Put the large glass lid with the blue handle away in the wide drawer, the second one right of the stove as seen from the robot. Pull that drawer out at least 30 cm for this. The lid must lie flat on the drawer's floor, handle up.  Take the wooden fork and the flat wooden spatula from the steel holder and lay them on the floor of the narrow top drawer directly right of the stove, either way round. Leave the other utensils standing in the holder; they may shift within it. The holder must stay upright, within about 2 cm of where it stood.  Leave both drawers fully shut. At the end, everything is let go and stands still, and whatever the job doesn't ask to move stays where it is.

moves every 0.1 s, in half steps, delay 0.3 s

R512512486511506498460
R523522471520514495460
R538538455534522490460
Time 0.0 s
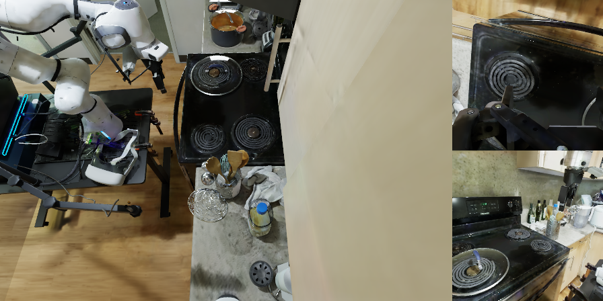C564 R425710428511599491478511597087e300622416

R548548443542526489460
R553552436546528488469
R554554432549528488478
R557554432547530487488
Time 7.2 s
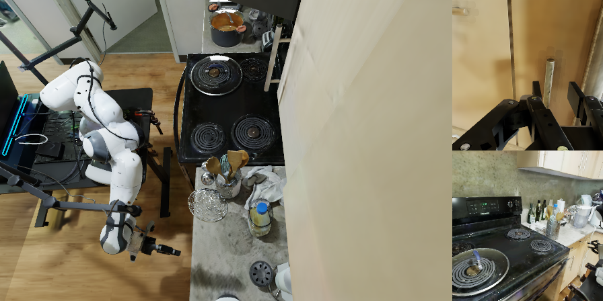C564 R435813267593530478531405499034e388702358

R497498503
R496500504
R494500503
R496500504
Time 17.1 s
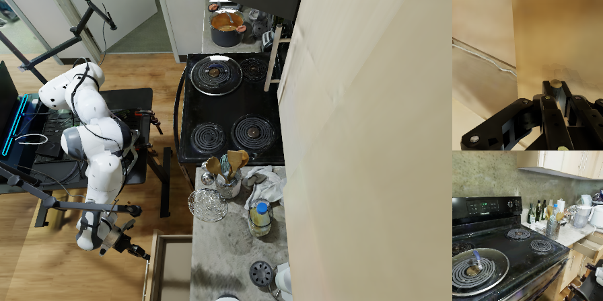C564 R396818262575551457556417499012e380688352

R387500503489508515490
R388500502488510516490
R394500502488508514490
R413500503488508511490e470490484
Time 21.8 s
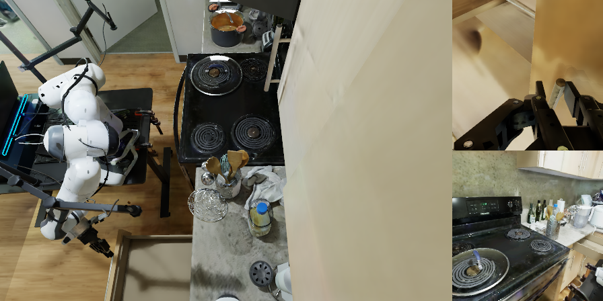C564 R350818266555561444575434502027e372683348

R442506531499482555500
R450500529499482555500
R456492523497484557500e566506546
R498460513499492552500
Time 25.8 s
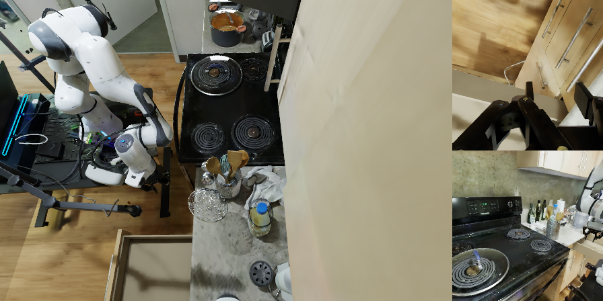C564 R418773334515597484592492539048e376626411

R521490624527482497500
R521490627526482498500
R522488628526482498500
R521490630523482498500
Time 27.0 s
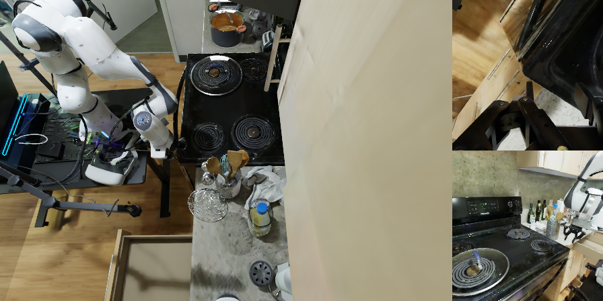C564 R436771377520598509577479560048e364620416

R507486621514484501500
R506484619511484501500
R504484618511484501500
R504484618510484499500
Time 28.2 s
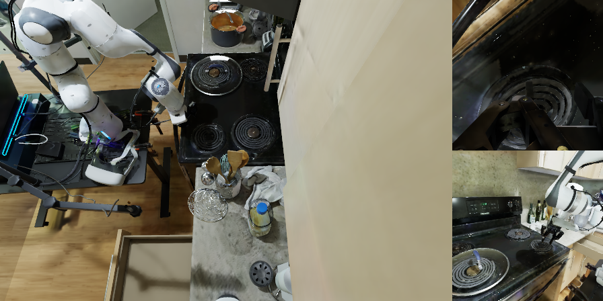C564 R449765422521596519555472579048e360618423

R507480599493486495500
R505480598492486494500
R507482597490484495500
R504484596489484494500
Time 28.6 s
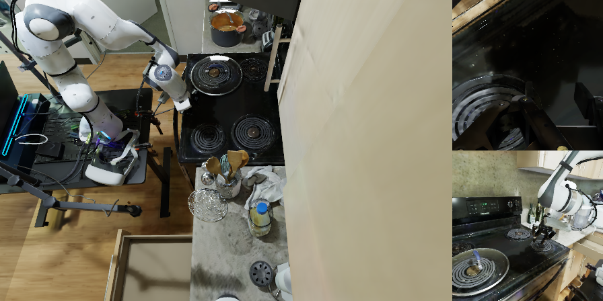C564 R453762438523595519548472583048e360618427

R505484595489486494500
R504486594486486494500
R504488591486486494500
R507492588485488492500
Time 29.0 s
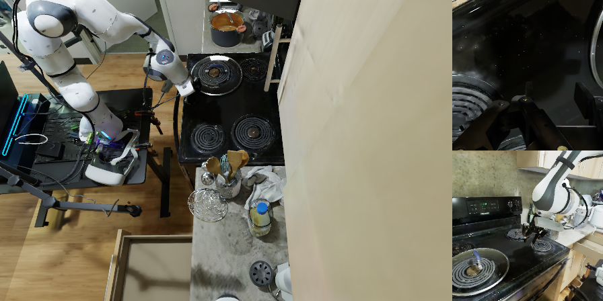C564 R456758452527595517539474588048e359618430

R509494584483488494500
R510494583482488492500
R512494581482488492500
R512496581482488492500
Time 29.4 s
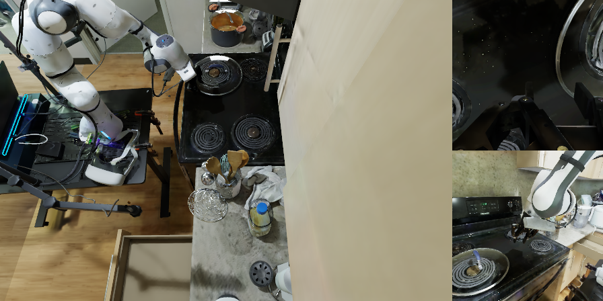C564 R458755466530594514530476592048e358618432

R513496580480488493500
R513496577478490493500e509514546
R516496574478490493500e508516547
R518494570476490492500
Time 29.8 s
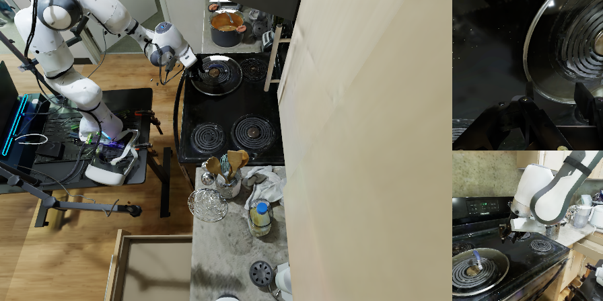C564 R460751481536593511521480596048e358619437

R516494569476490492500
R515496564478492493500
R515500546479496495500
R515502532480498496500
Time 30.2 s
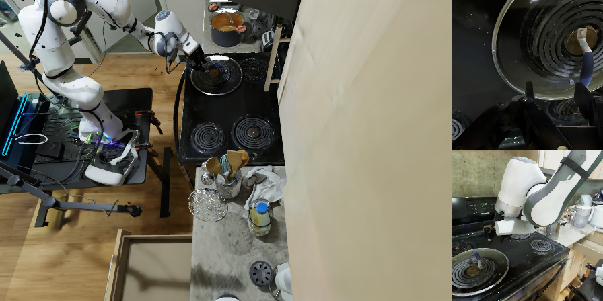C564 R463748497541591508511486598048e359622444

R515504519482498495500
R512502513483498496500
R507504507483500496500
R506504503485502498500
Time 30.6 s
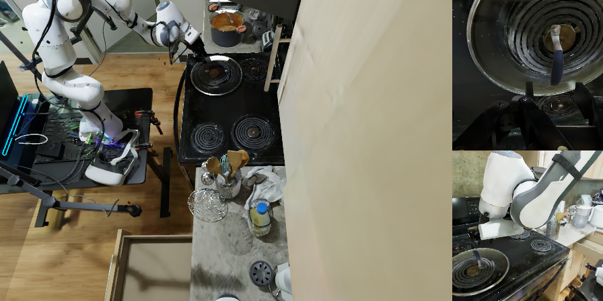C564 R464746509544590506505491599048e359624450

R503504500486502496500
R503504497487502498500
R503504494487502498500
R505504493487502498500
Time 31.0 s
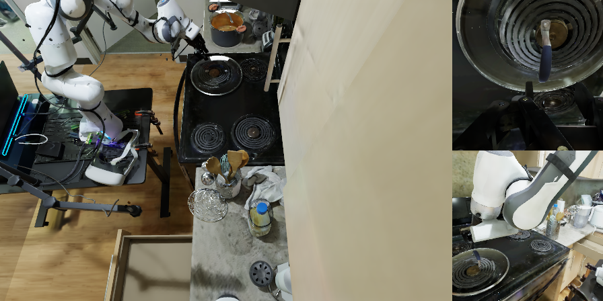C564 R466745513546589505502494600048e359625453

R502504490487504498500
R501506486489504499500
R499506482489506499500
R500506479489506499500
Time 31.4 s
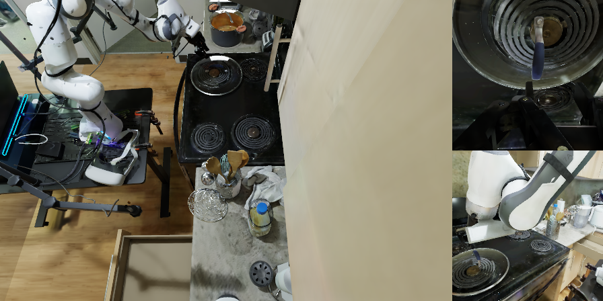C564 R466745516547588504500495600048e359626454

R498506477489506499500
R498506477490506501500
R498506480492504500500
R499504487
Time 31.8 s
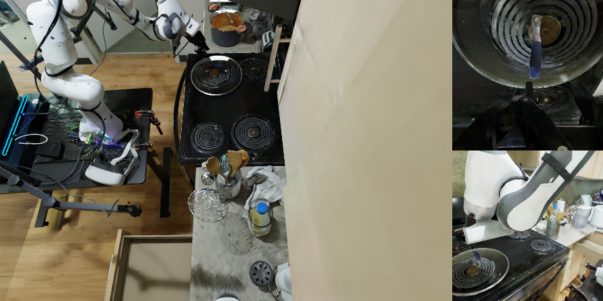C564 R467745517547588503500496600048e359626455

R500502492
hold
hold
hold
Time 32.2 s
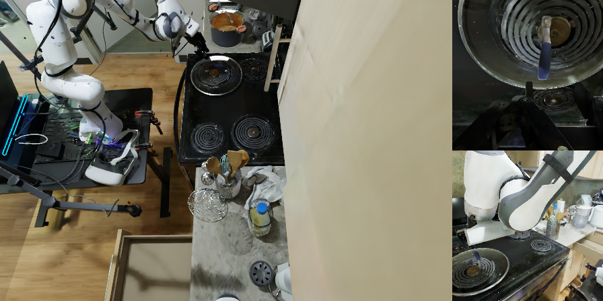C564 R466745514547588499502500600048e359626455

hold
R513526502
R525554501501502501500
R532564503
R544580506
R549590512506502500500
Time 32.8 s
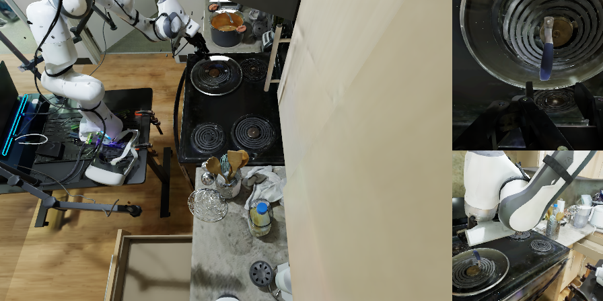C564 R467746513547588498502501600048e359627456

R545582513507500502500
R540572515507500502500
R538562515507500502500
R530544516508498500500
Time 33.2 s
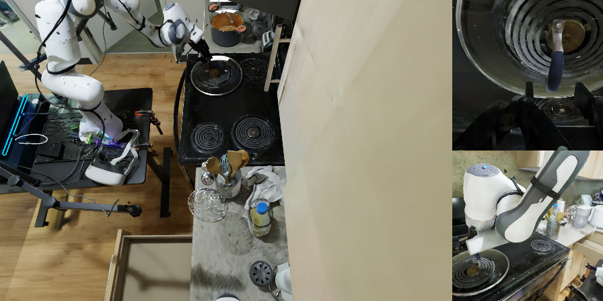C564 R470755512547588495504503600048e363631462

R525534515508498500500
R516520515508498500500
R512512513507498502500
R506506513508498503500
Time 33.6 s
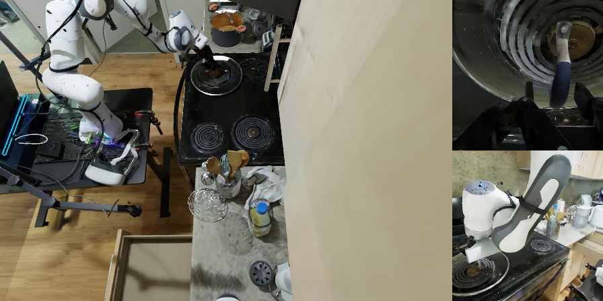C564 R475765512547588494505504600048e368638468

R505504512508498503500
R504504510508498503460
R504504507508498503460
R503504506507498502460
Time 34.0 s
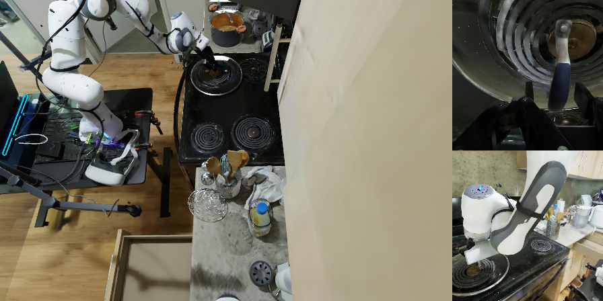C564 R477766513548588494505504600048e369640469

R503502503504498502463
R500502503503498500473
R497502503500498500480
R497502503500500500480
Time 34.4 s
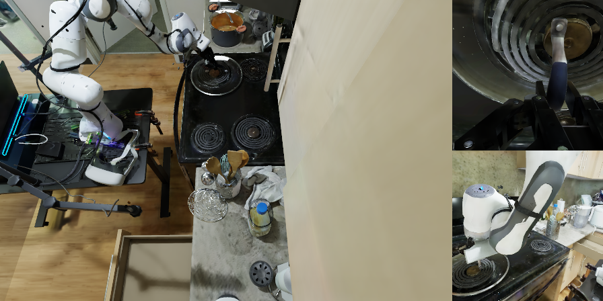C564 R477767514547588497505501600023e370640468

R497502503500500500480
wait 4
R497474500
R496444498
R491414481
R485382465
R485382462
R486392464
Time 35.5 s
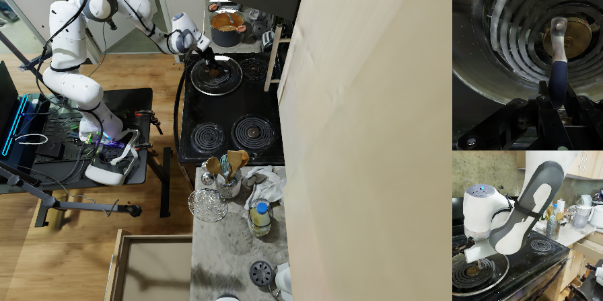C564 R477767514547588498504500600020e370640468

R487414471
R490434477
R492446480
R497448481
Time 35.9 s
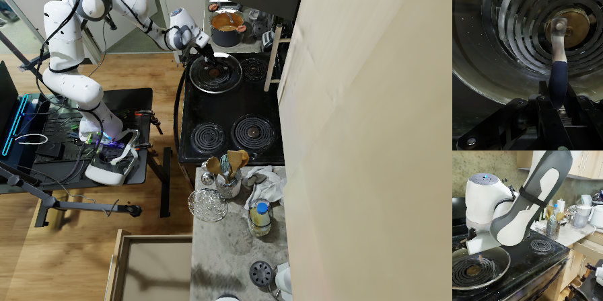C564 R477760512546589499504500600020e368636464

R499448487
R502454493
R501464499
R501480501
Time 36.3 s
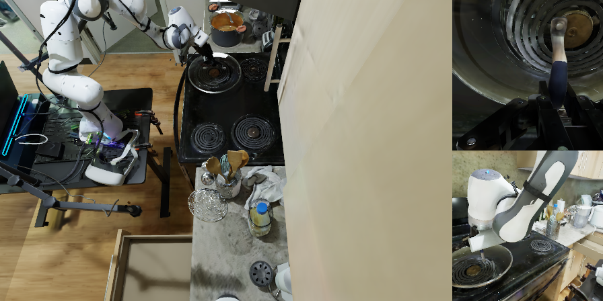C564 R475757510546589497504501600020e366633461

R500496503
R501506504
R504510504
R505508506
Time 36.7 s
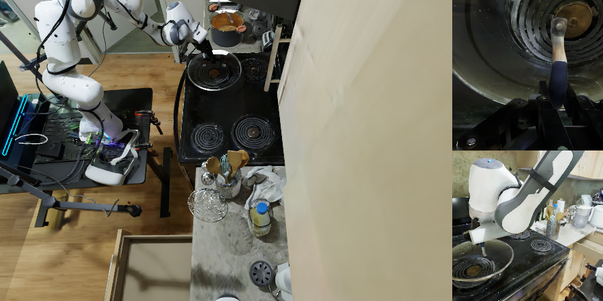C564 R475750509547588498504501600020e364630458

R507506505
R508506506
R508506506
R508506506
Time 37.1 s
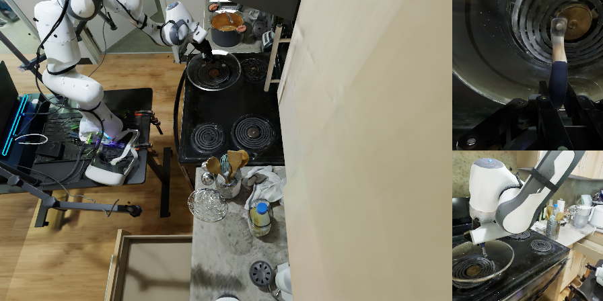C564 R474751509546589498504501600020e364630458

R508504506
R508500506
R508498506
R505498506
R503498503
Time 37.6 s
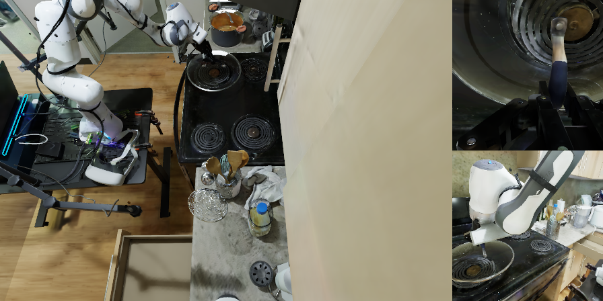C564 R475752509546589497504501600020e364630458

hold
hold
hold
R513490475501494504490
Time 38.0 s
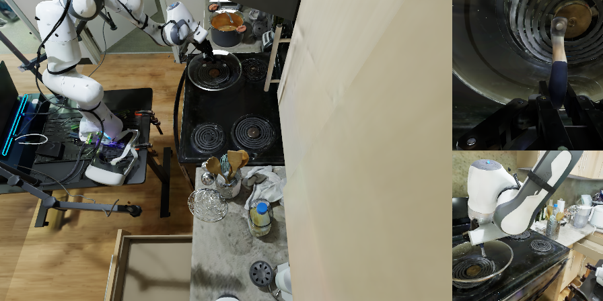C564 R476751509547588497504501600020e365631459

R528478453501488507490
R539466432501484510490
R541454417502482511490
R535444414504480513490
R525444418504480513490
R504452415505480514490
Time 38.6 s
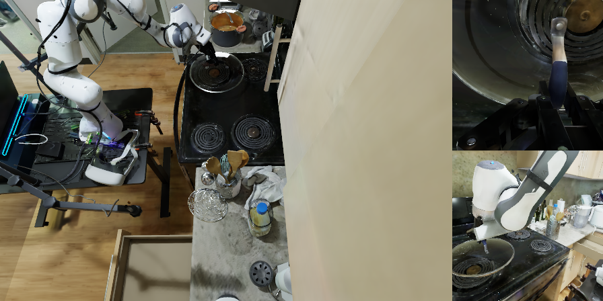C564 R480751504545589498500502600020e368630456

R483462413504482513490
R466472409504484513490
R451480407504486513490
R442484407505486512490
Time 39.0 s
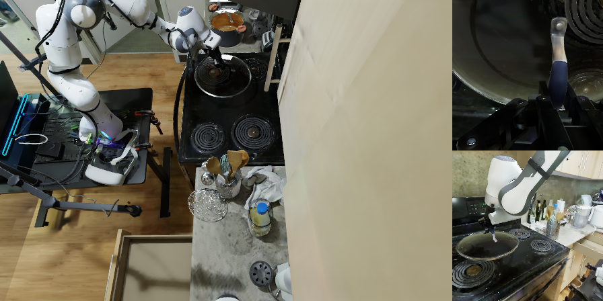C564 R489744490543590503492501600020e371628447

R438486408507488510490
R434486409508488509490
R432486410508490506490
R432486413510490505490
